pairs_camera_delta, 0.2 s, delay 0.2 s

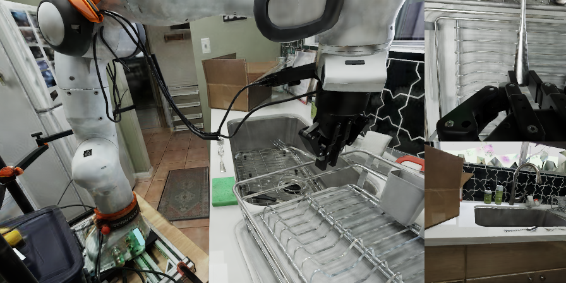R 224 38 410, 11 84 54, 93 -28 24, 20. Camera 683, -11 -89 -44

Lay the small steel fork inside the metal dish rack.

position x=+21 y=+31 z=-53 rotation rx=+2.5 ry=-0.6 rz=+2.1 grip=-20
